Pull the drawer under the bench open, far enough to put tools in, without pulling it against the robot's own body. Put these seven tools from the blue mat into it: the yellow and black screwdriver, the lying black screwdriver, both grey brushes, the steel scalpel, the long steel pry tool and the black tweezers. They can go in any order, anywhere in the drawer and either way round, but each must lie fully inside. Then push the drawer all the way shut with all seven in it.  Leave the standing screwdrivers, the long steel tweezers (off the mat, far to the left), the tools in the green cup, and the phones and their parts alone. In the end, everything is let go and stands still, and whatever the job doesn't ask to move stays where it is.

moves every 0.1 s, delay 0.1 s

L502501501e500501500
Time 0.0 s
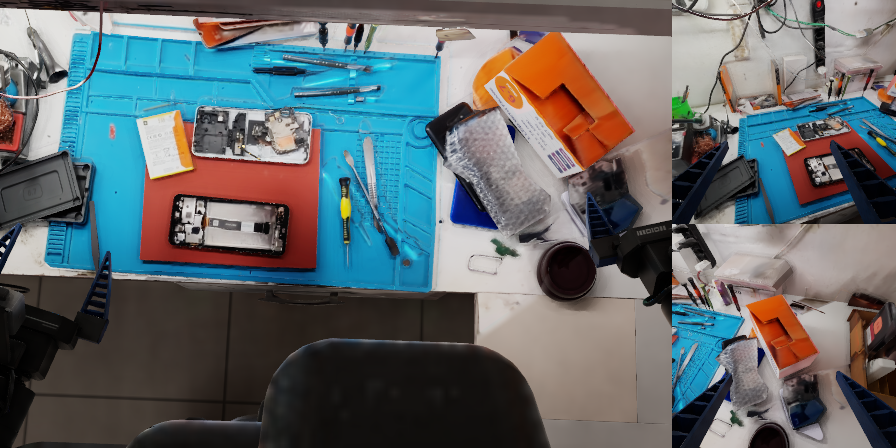C580 R588728300483560578598500521101e584712188 L426725285527525593596503471101e436694163

L508505502498502498500e498502502
L517510504497504496500e496504504
L526514505496506494500e494506506
L533518505494507493500e493508508
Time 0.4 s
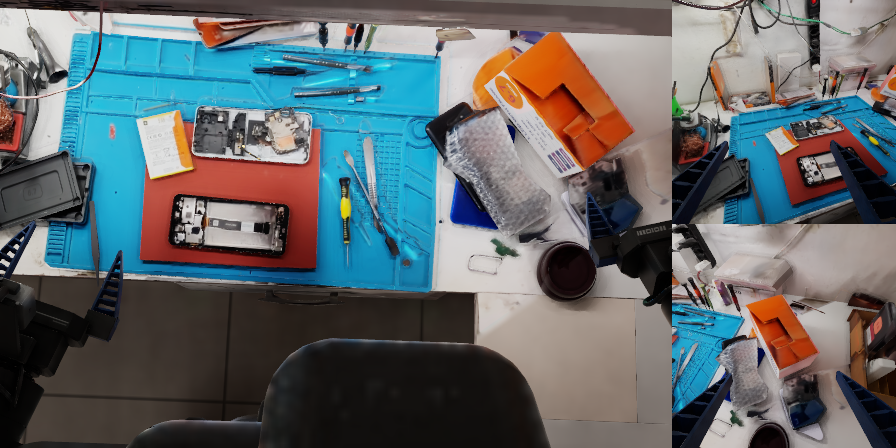C580 R588728300483560578598500521101e584712188 L431728286532527591595499468101e435695164

L540521506492509492500e491510510
L546524505490510492500e489512512
L549526502489511492500e489512514
L553526499488512493500e489513515
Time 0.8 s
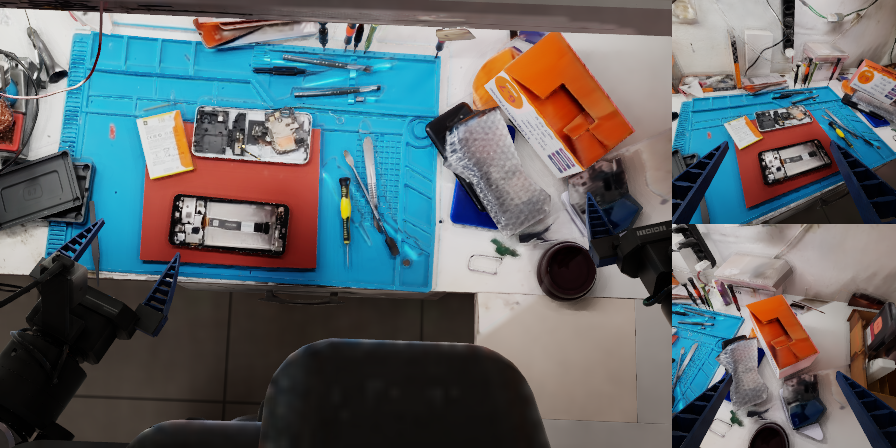C580 R588728300483560578598500521101e584712188 L448738287546535582589483458101e432699169

L554528497487512494500e488513517
L554528493486512495500e487513518
L551529489485511497500e487512519
L548528487486510499500e488511519
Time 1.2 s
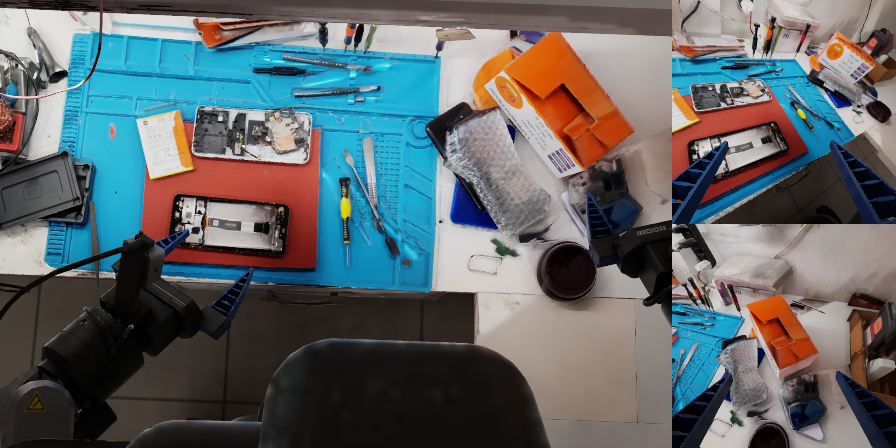C580 R588728300483560578598500521101e584712188 L469750284560546565580467450101e427704176

L544529484486510501500e488511520
L539528482486509504500e488510521
L532527482488508506500e488509521
L526525483489507506500e489508521
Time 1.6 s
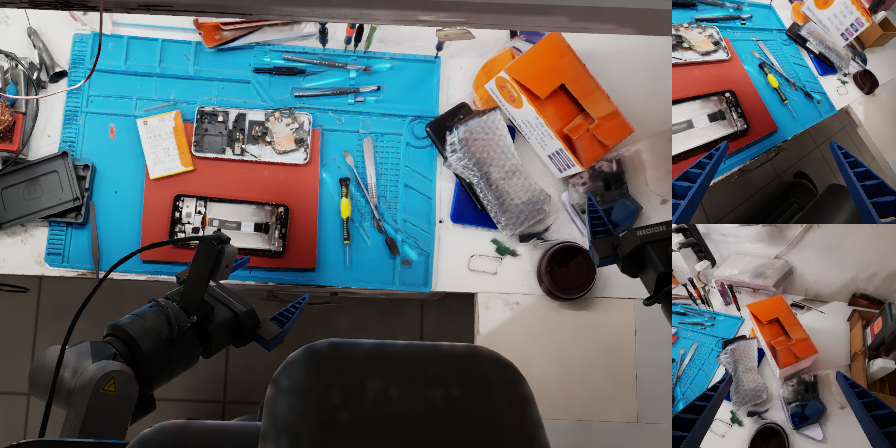C580 R588728300483560578598500521101e584712188 L485762277565561546575459449101e422708184

L520524484490505507500e489507521
L515522486492503509500e490505519
L511520487494503509500e491504518
L507518489496502509500e491503517
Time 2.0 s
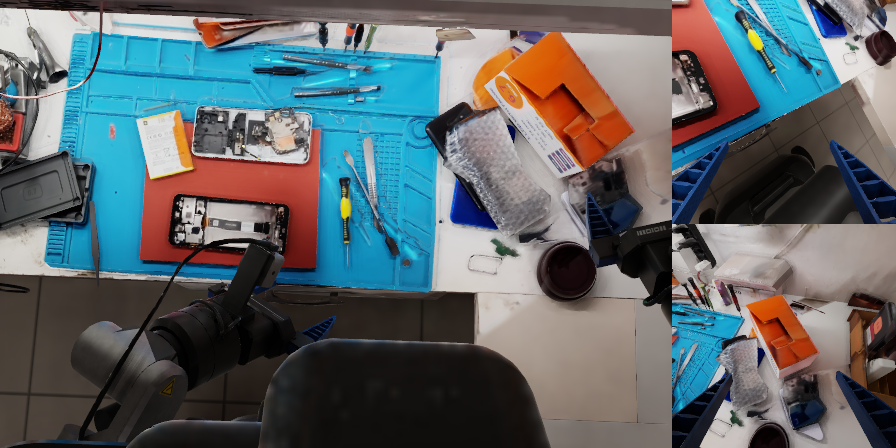C580 R588728300483560578598500521101e584712188 L492772271559574534577461450101e419711192

L503516492497501508500e492502515
L501513493498501507500e493502513
L499510496499500507500e494501512
L499508497500500505500e496501509
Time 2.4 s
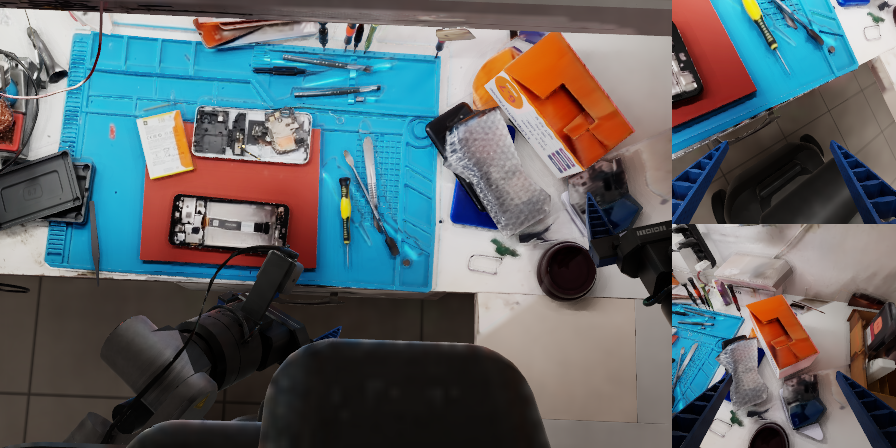C580 R588728300483560578598500521101e584712188 L493778268550581531582468452101e416712198

L500505498500500503500e497500506
L499504498e498500504
L500502499e499500502
hold
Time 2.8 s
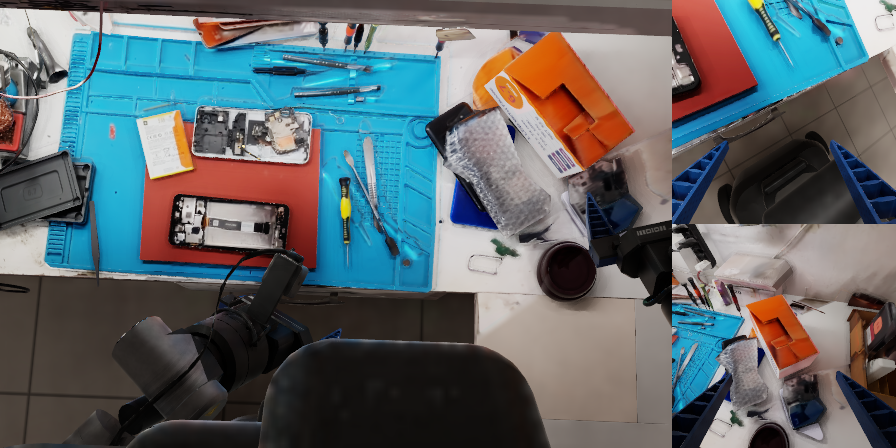C580 R588728300483560578598500521101e584712188 L493780267547583531583471452101e415713201

hold
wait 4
L500506503499498503460
L500511505497496506460
L503512506496495506460
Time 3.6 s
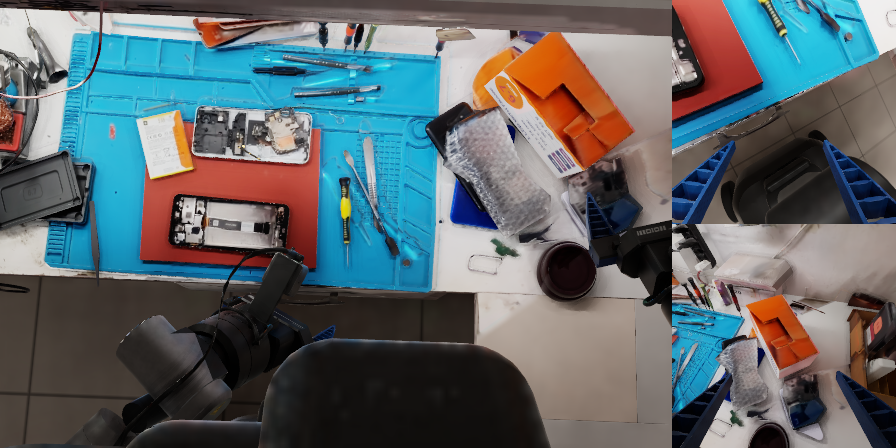C580 R588728300483560578598500521101e584712188 L492781268544584531584473453088e416713201

L503512507497495505460
L503508504498496503460
L502508504497496504460
L502511505496496505475
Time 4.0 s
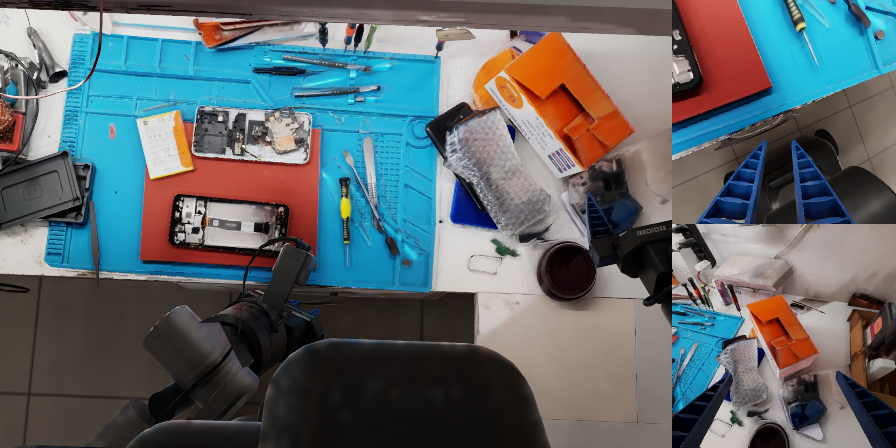C580 R588728300483560578598500521101e584712188 L492786270534589530590479461016e424718204

L503512507496495505493
L502513506496495506500
L503508504498497504500e500503520
L503508504498497503500e495502524
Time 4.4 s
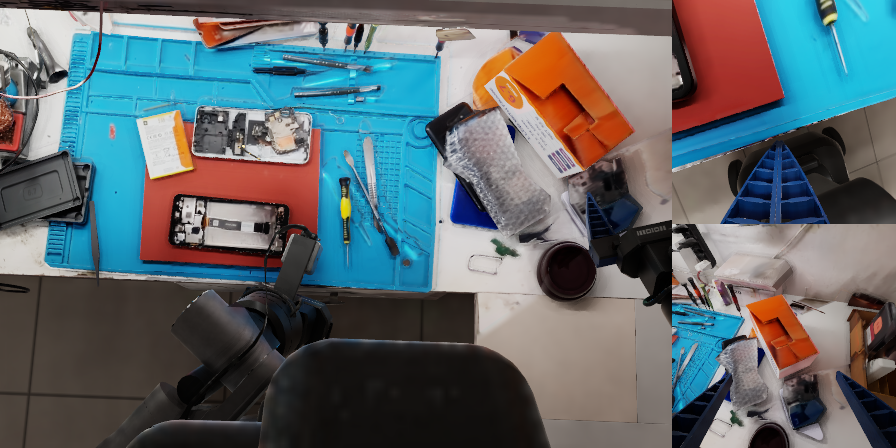C580 R588728300483560578598500521101e584712188 L493791272525593527594484469000e431721208

L500512506497497506500
L501513506496495506500
L504511506497495505500e508503525
L502508505498497504500e499500526
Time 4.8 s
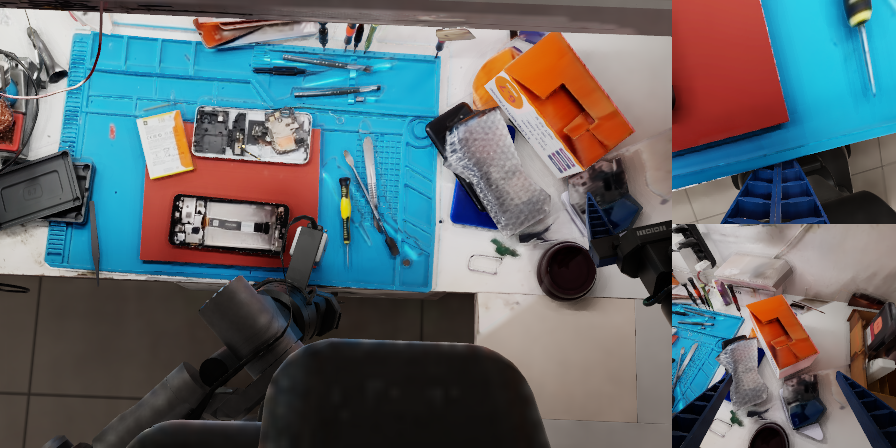C580 R588728300483560578598500521101e584712188 L493796274516596525597490476000e433722216

L500509504499498506500
L500513502498495509500
L503510501498496507500e508500523
L503505502e499498520
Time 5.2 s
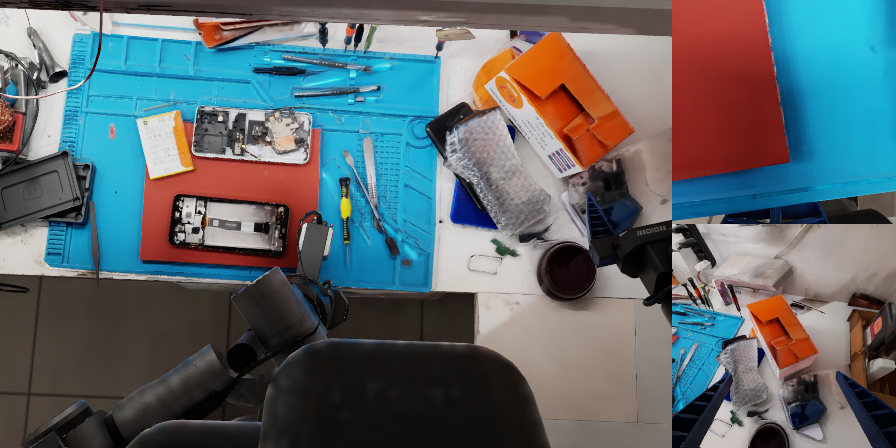C580 R588728300483560578598500521101e584712188 L493801276505597523598499483000e436723224

L500505501
L499504497500502499500
L500501494500502498500
L500500489499503495500e481496500
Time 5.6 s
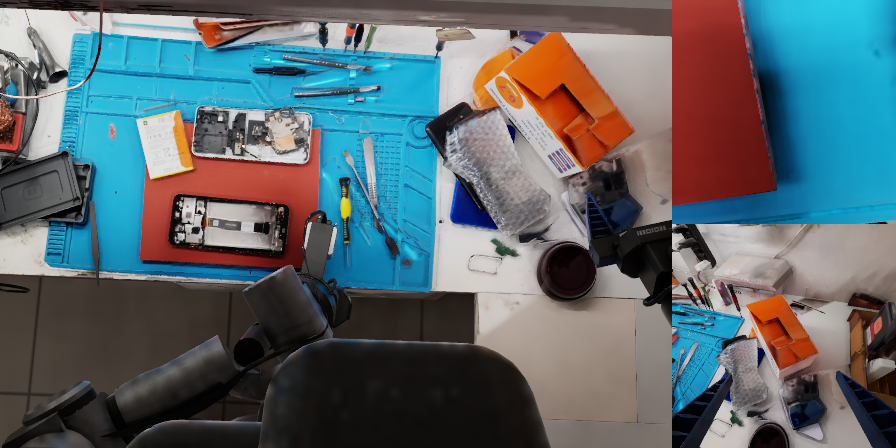C580 R588728300483560578598500521101e584712188 L493803276504597523598500482000e435722229

L502499485499504492500e476494497
L500500482498504492500
L501501481497503492500
L501502480497502494500
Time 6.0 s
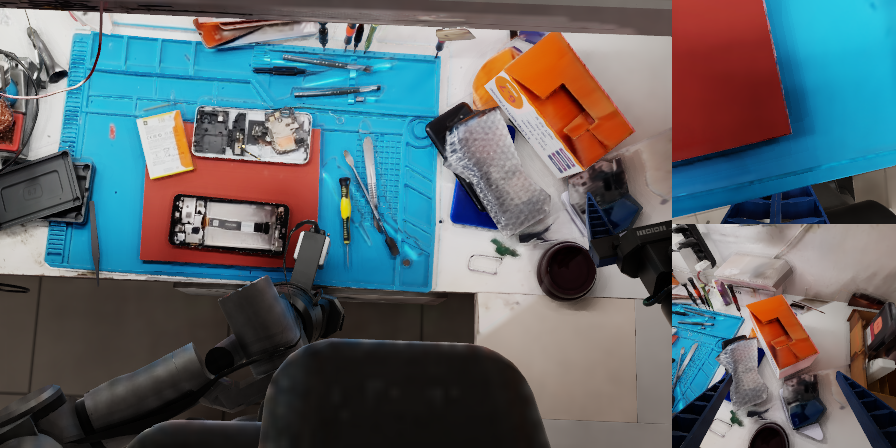C580 R588728300483560578598500521101e584712188 L493802273514596523597491477000e428720228

L500502480498501496500
L500501480498500497500e496499479
L500501479498500497500e497499477
L501501480498499496500
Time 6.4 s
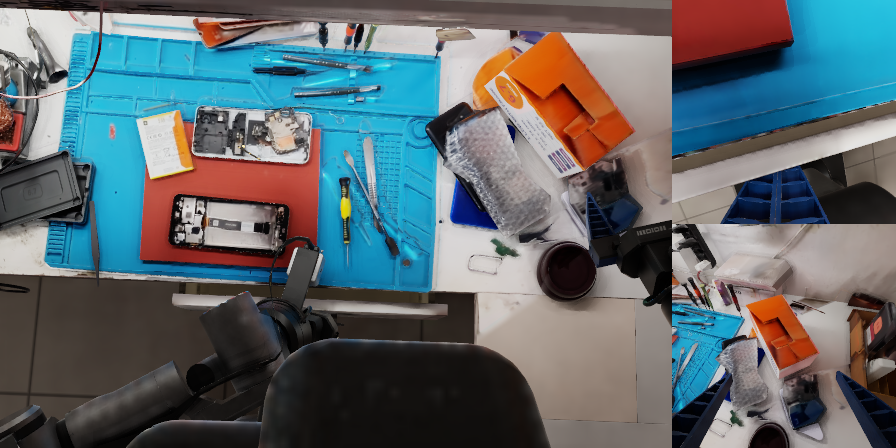C580 R588728300483560578598500521101e584712188 L493802266522595521596484475000e423719222

L500501482498500496500
L500501482497499497500
L500501481496498497500
L501501479495498496500e500498481
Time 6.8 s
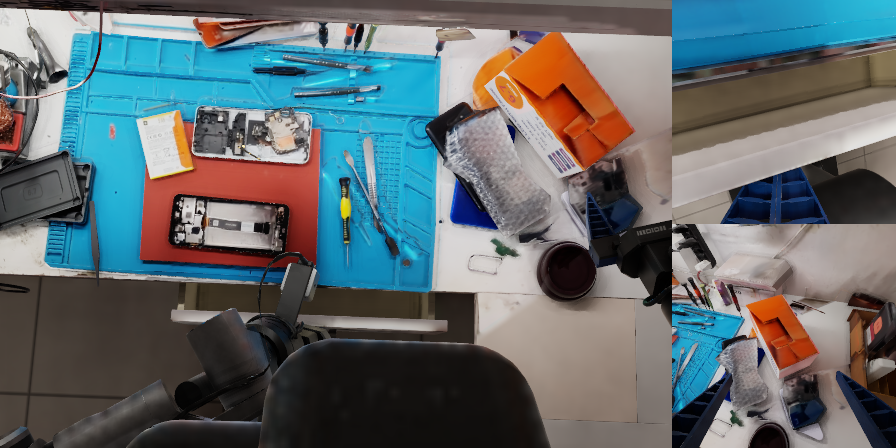C580 R588728300483560578598500521101e584712188 L493802261526595519595479477000e421718216

L501502479495498496500e501498480
L501502480495497497500
L501501483496498497500
L500500483495498498500
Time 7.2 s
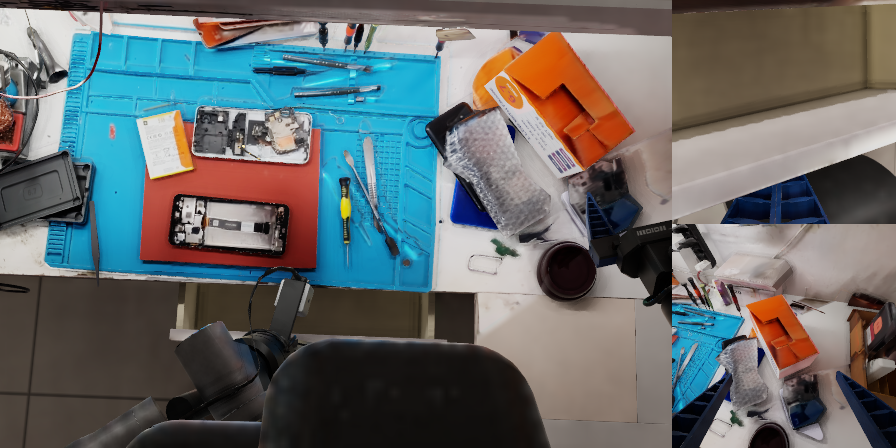C580 R588728300483560578598500521101e584712188 L493803254530594515594473481000e420717211

L500500482494498499500
L500501482493497499500
L500501485494498499500e505500491
L500500485495499499500e504500490
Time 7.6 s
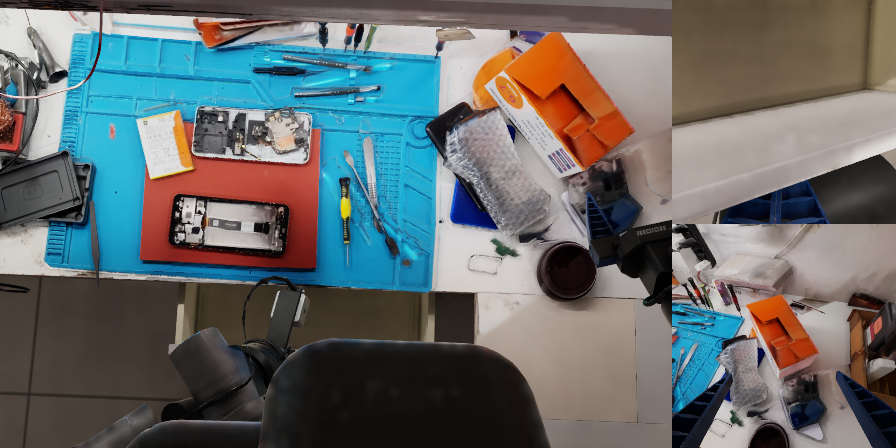C580 R588728300483560578598500521101e584712188 L493803248531595509594471485000e419717209

L501500484494498498500
L501500482494498498500
L501500484495499498500
L501500487496500499500
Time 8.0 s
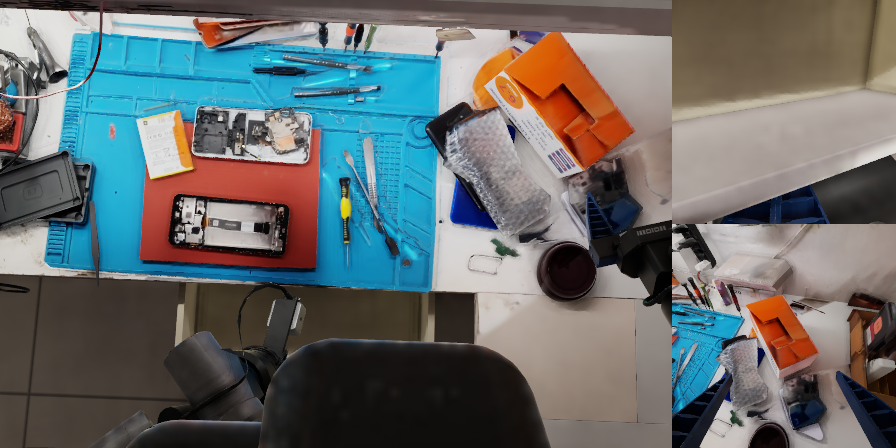C580 R588728300483560578598500521101e584712188 L492803244533594505594468490000e419716206

L501500487497501500500
L501494489497501499500
L501489490497501498500
L501486494
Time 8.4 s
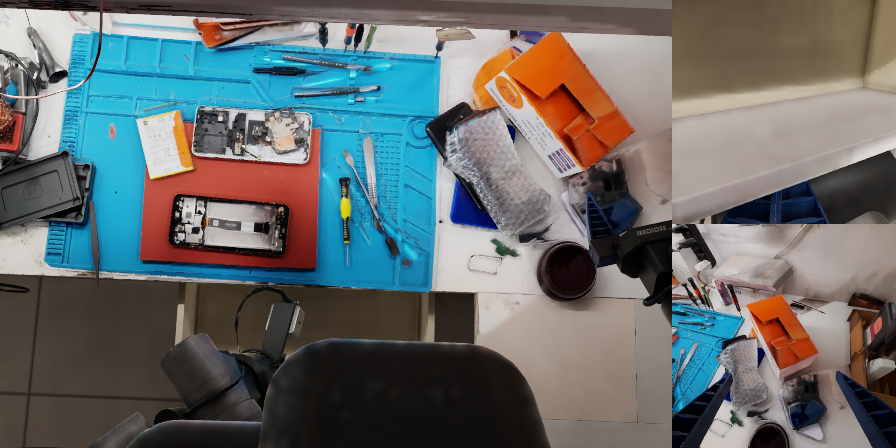C580 R588728300483560578598500521101e584712188 L492801242534594502594467490000e418716205

L500491498
L500490500500500499520e500499495
L499487499500501499520e498498495
L500485500500502499514
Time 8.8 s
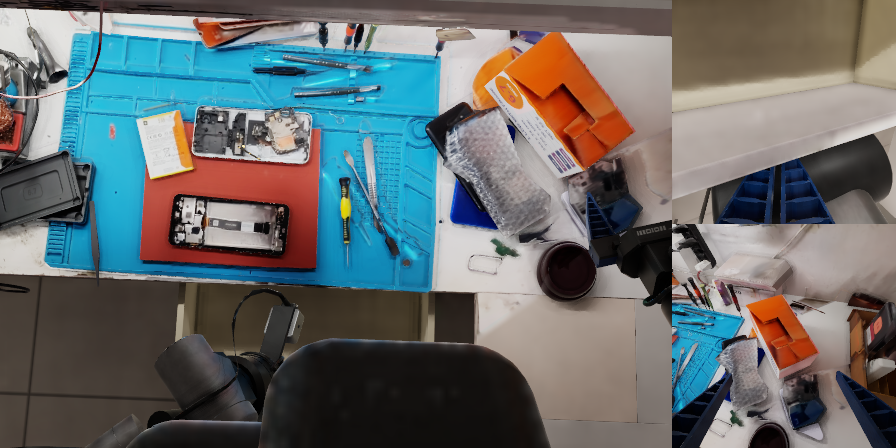C580 R588728300483560578598500521101e584712188 L492798241535594501593466490005e417715205

L500485500500502499500
L500487501
L500487501501502499500
L500485501
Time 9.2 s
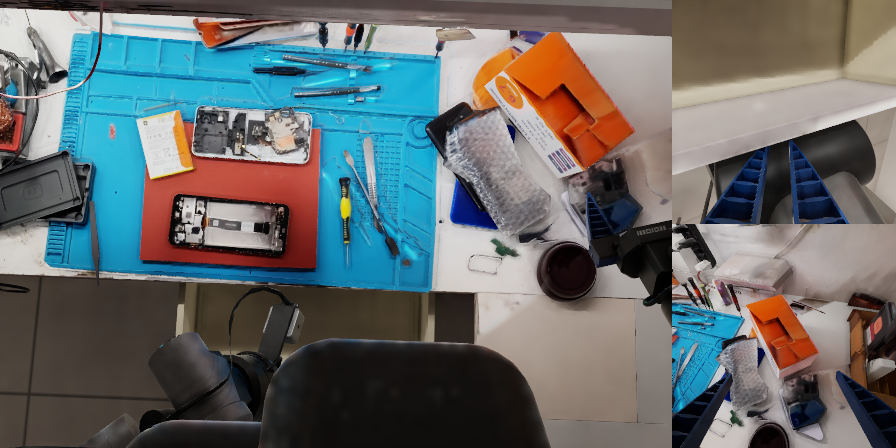C580 R588728300483560578598500521101e584712188 L492792240536593500592464487019e415714204

L500484502501502499500
L501484503501503499500
L500485502501503500500
L500491502
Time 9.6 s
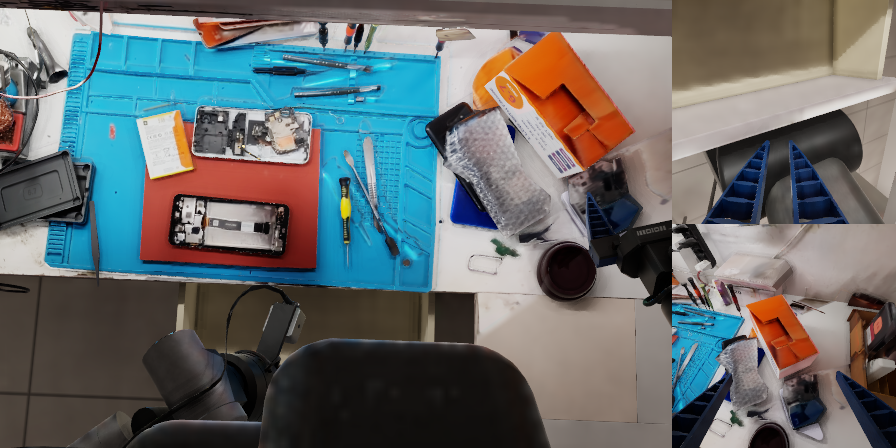C580 R588728300483560578598500521101e584712188 L493786241537593500592464483019e414713205

L498492504502501500500
L495489506
L494487508503501499500e488494507
L495487508503501499500e487493507
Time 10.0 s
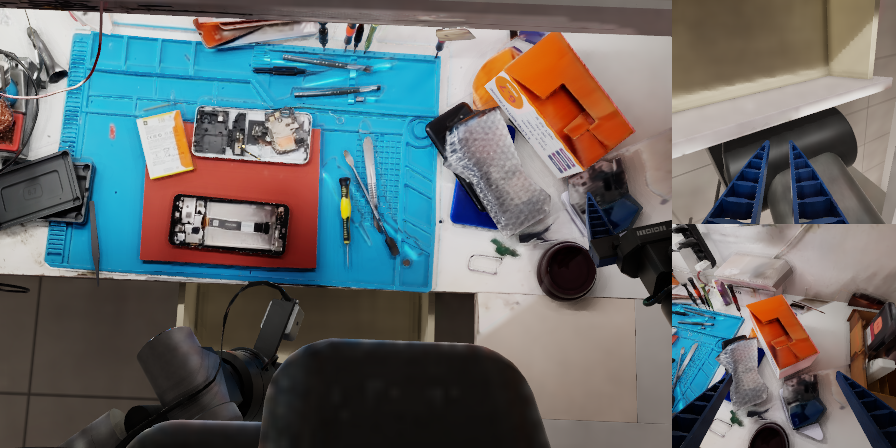C580 R588728300483560578598500521101e584712188 L491782242537593501591464481019e412712206

L495487506503501499500
L495486506503501499500
L495489506
L498494503
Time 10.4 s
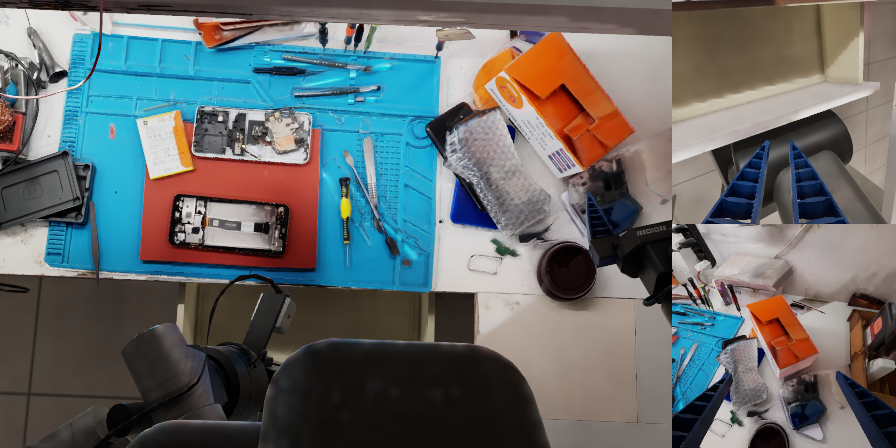C580 R588728300483560578598500521101e584712188 L489777245538592504591464478019e408710208

L499498501
hold
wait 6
L497500504501500500500e500500499
L489502516503497502500e500499497
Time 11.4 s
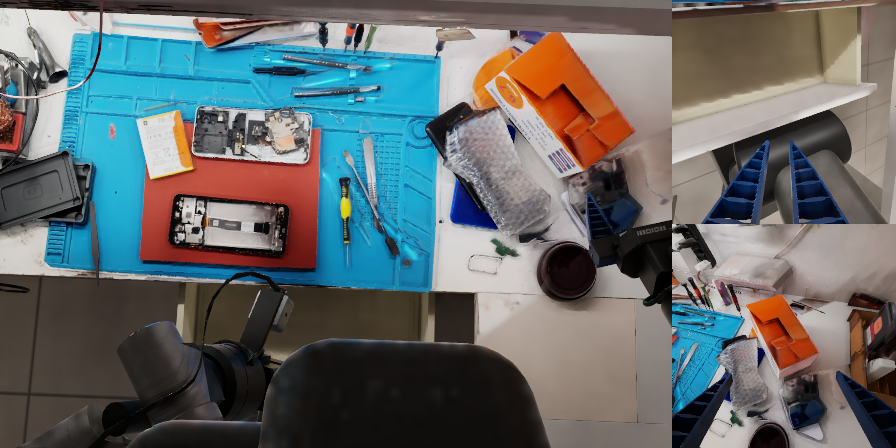C580 R588728300483560578598500521101e584712188 L489776246538592505591464478019e407709208

L476503532506494504500e501499495
L462505544508491506500e501498492
L449504550509489507500e501498489
L436502552509488509500e501497488
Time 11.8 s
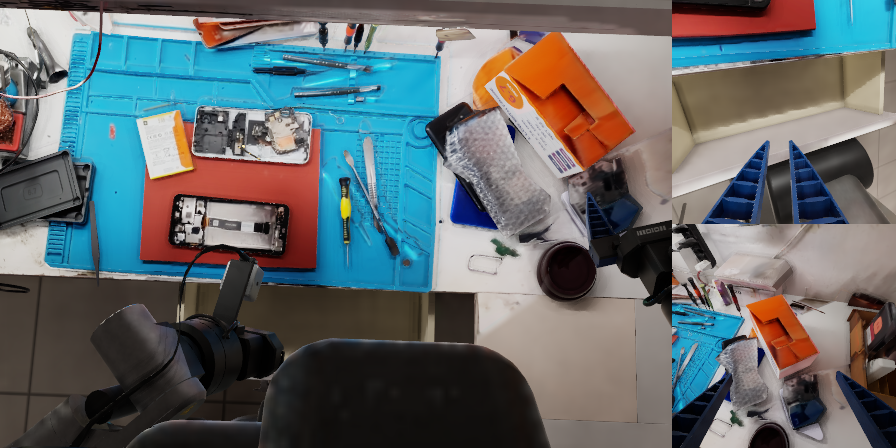C580 R588728300483560578598500521101e584712188 L477777260532593517594471483019e407709206

L425500548509486511500e501496487
L418497542509485512500e500495486
L416494532508486512500e500495486
L419491523506488511500e501495487
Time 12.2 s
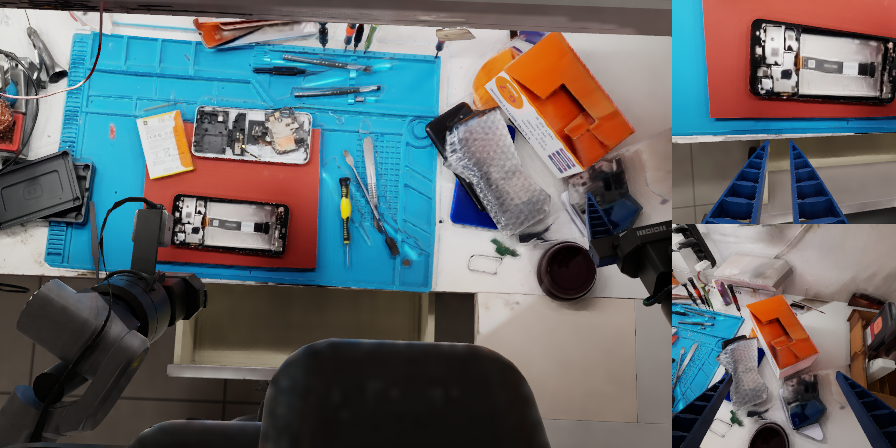C580 R588728300483560578598500521101e584712188 L447776280512593534599488498019e407707201

L429491514504489510500e501496489
L445492507503491507500e501497491
L467495502502495504500e501498493
L487499500e501499497
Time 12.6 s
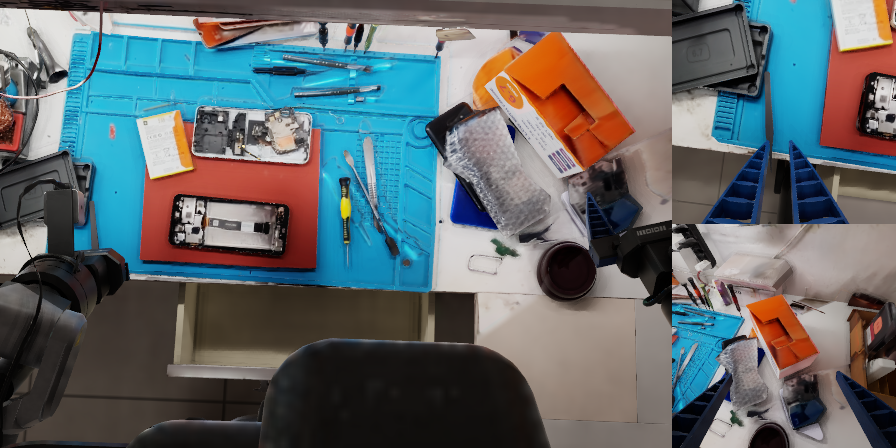C580 R588728300483560578598500521101e584712188 L422772287497591540600499510019e407705197

L498501500
hold
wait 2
L500507500
L500512500500499500500
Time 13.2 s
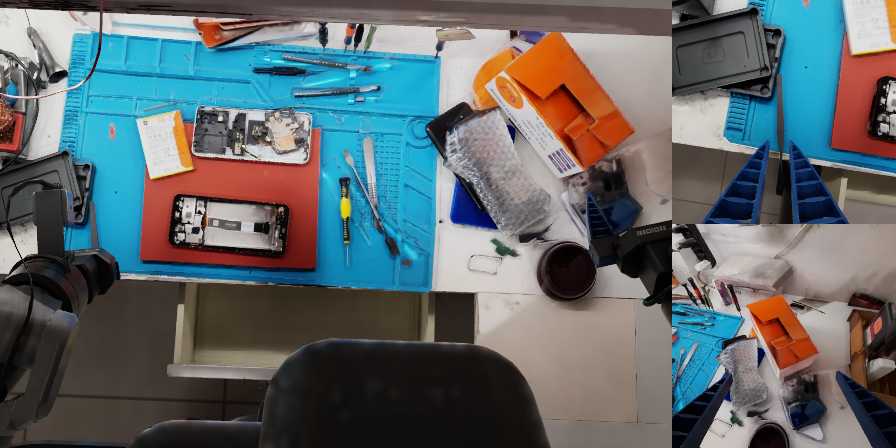C580 R588728300483560578598500521101e584712188 L419772287495591541599500512019e407705196

L501515499500499499500
L502513499
L501512499
L501511499
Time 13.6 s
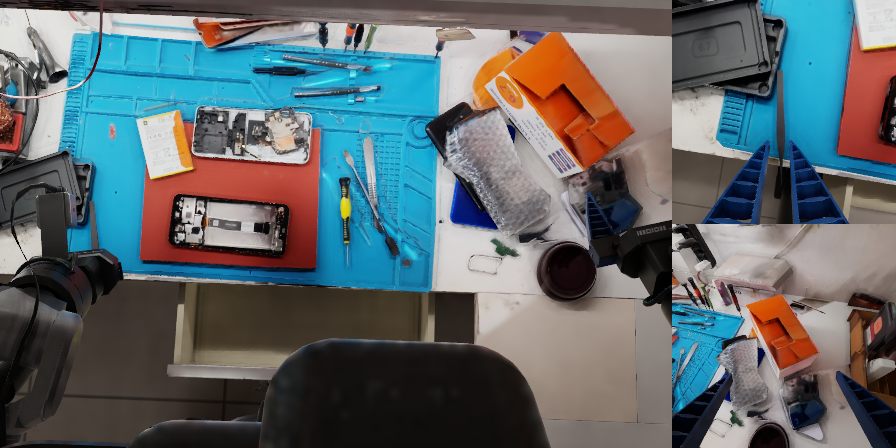C580 R588728300483560578598500521101e584712188 L419777287495591542599500513019e409706196

L501508499e498499502
L502505500e497499502
L500502500500500500480
L500501501500499500480
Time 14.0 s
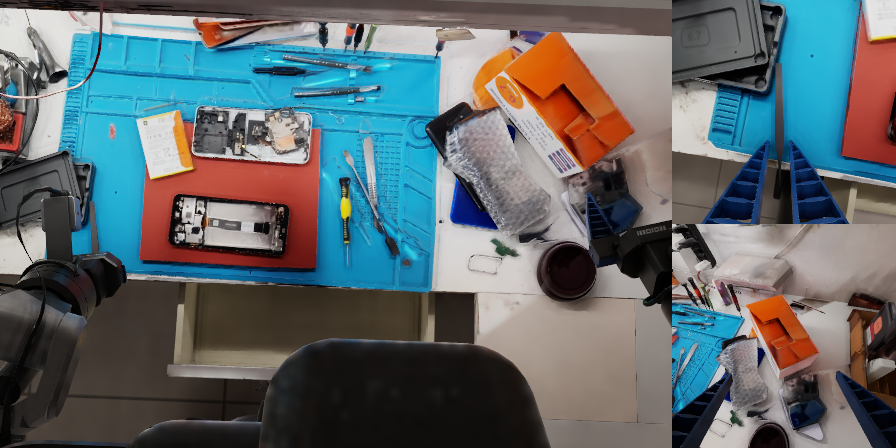C580 R588728300483560578598500521101e584712188 L419780287495591541599499513013e409706196

L500501501500500500492
L500500500500500500493
L501500500500500500493
L501494500
L500488500
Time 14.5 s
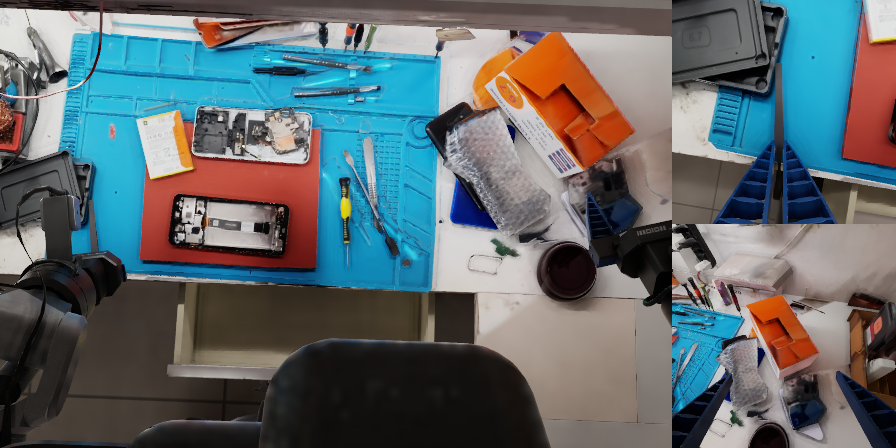C580 R588728300483560578598500521101e584712188 L419780287495591541599499514008e409706196

L500485501
L499487500
L499488497
L499487494e490489496
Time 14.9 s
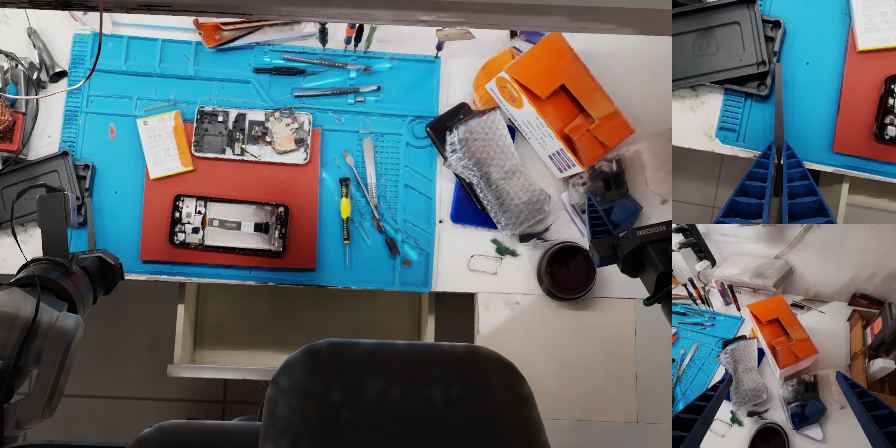C580 R588728300483560578598500521101e584712188 L419775287495591541599499513008e407705196

L499487492e488488495
L500487492
L500490493
L499495497
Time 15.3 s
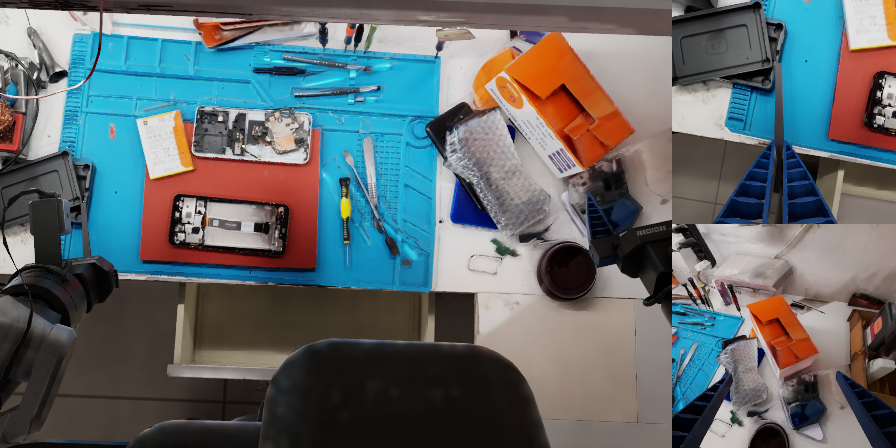C580 R588728300483560578598500521101e584712188 L419770284495591541599499513008e404701194

L499498499
hold
hold
L506499502500505500493e496498503
L524499507501517500493e489495510
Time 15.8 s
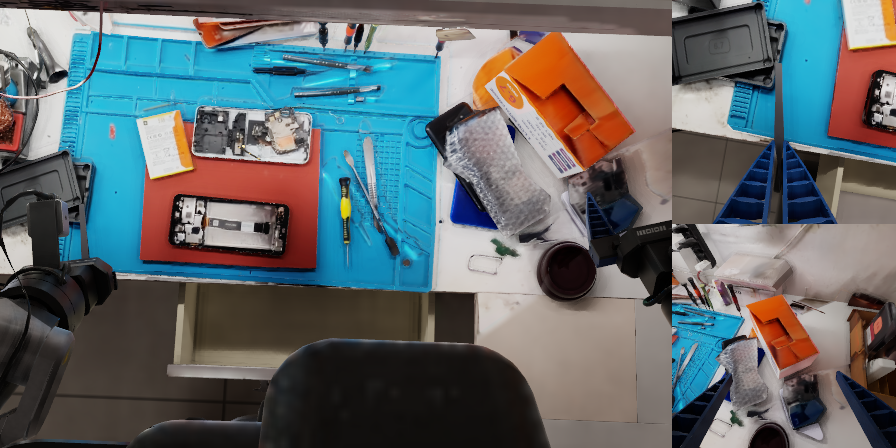C580 R588728300483560578598500521101e584712188 L419769283495591541599499512008e403700194

L547499509502531500493e481490518
L563500501502541501493e474484525
L567502488501547501493e471478529
L561505472500548500493e472473530
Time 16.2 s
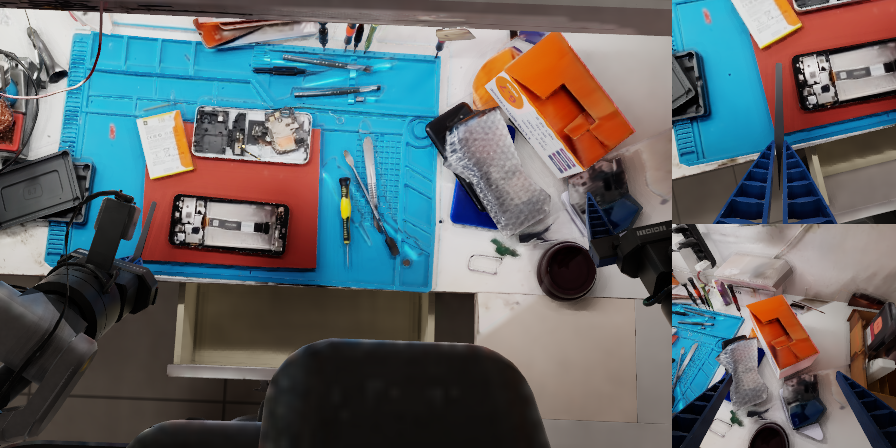C580 R588728300483560578598500521101e584712188 L439769284515590541593501464008e396695202

L547505462499543500493e475470528
L532506457498536500493e480472525
L519504463498527500493e486476519
L508502475498516501493e492485512
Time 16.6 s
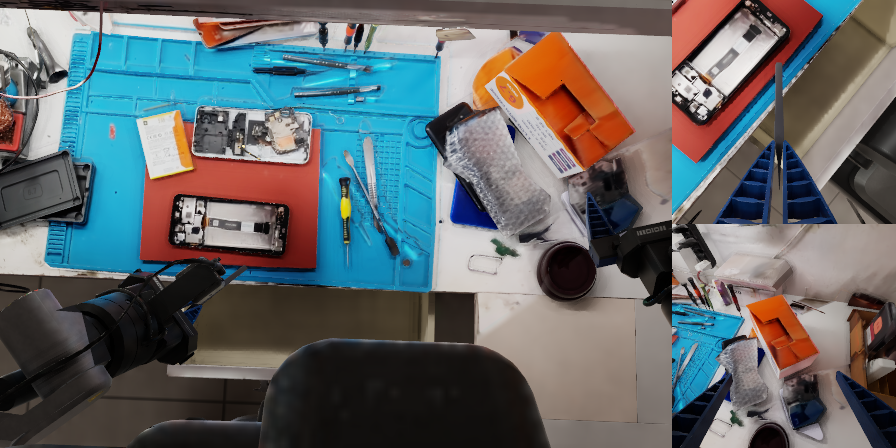C580 R588728300483560578598500521101e584712188 L456772268535590525558500419008e387685212

L503500490499506500493e497494505
L502500498
hold
hold
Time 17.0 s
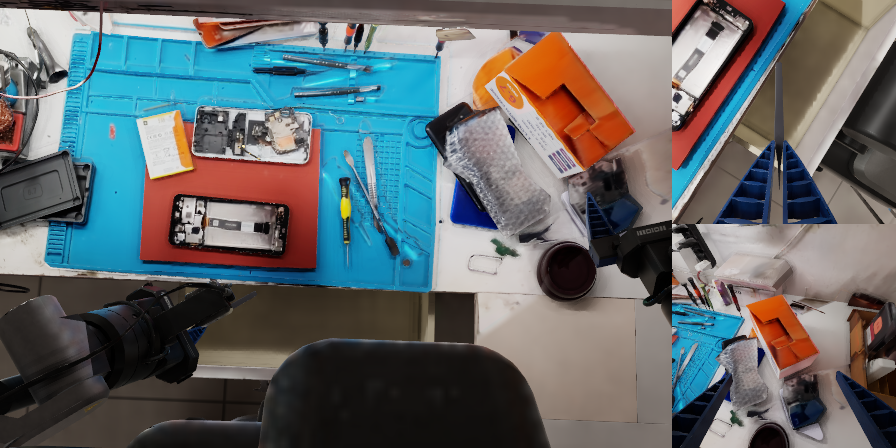C580 R588728300483560578598500521101e584712188 L458772264537591520550499413008e385682215

hold
L500506500500501501493e502505502
L501521501499505504493e507517506
L504540500498510507493e515533514
L510552499498515510493e523542522
L517557495497520512493e530545529
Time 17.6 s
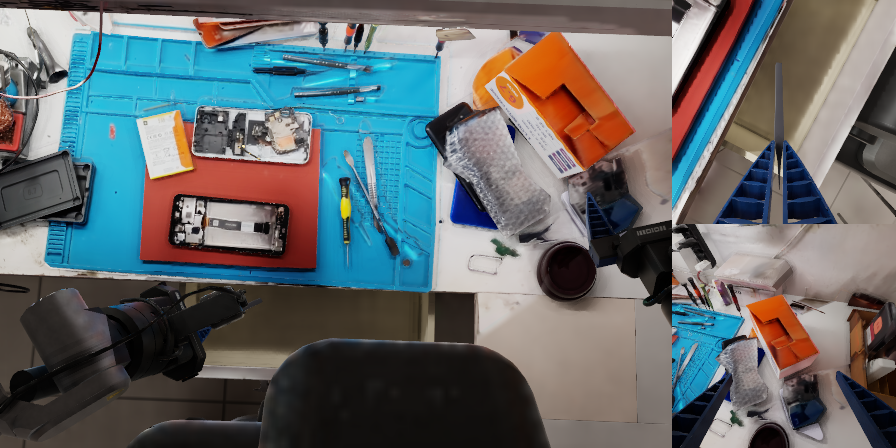C580 R588728300483560578598500521101e584712188 L458784263531594515540502408008e390690219

L522554495497525512493e535541535
L521545497499526512493e535533535
L516533500500523511493e531524530
L510519500500515508493e521514520
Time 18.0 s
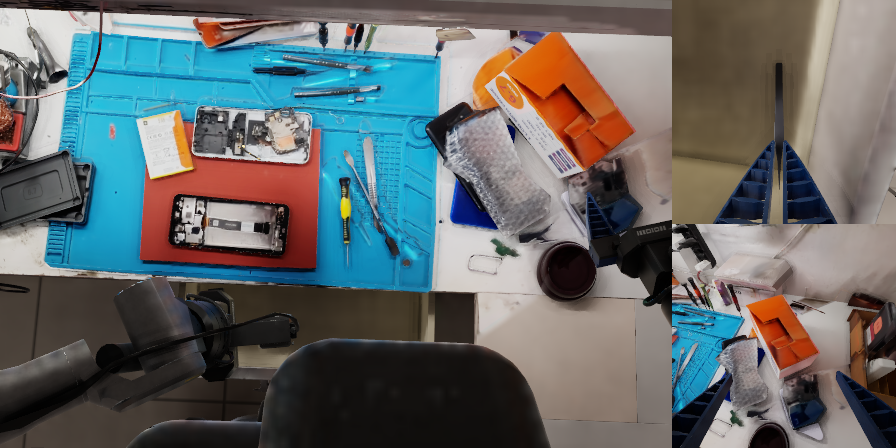C580 R588728300483560578598500521101e584712188 L465804261517598505506504400007e403705230

L504507502501506503493e509505509
hold
hold
hold
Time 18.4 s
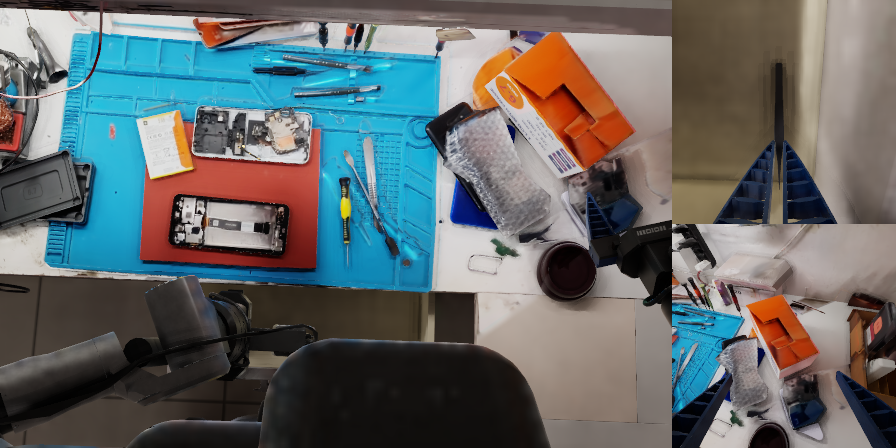C580 R588728300483560578598500521101e584712188 L467808261513599504496504400007e407708234

hold
L500499500500500501515
L500498500500500501515
L501498500500500500511
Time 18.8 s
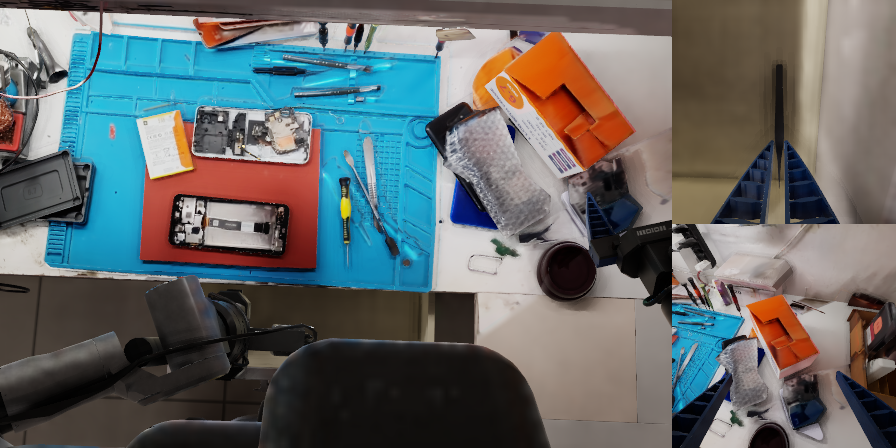C580 R588728300483560578598500521101e584712188 L467808261512599504496504400015e407708234

L501498500
hold
hold
hold
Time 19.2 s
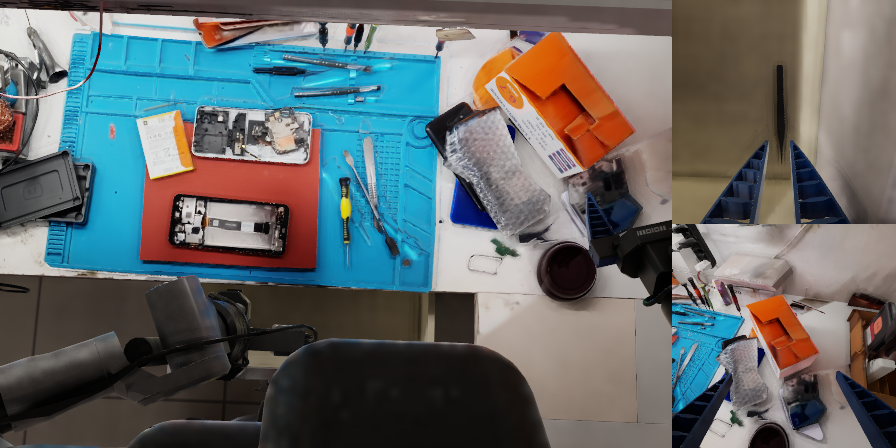C580 R588728300483560578598500521101e584712188 L467807261512599504496505400021e407708235

hold
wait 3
L500496500499499498500e497498499
L499484501497497495500e490493495
L498469504496495491500e481486490
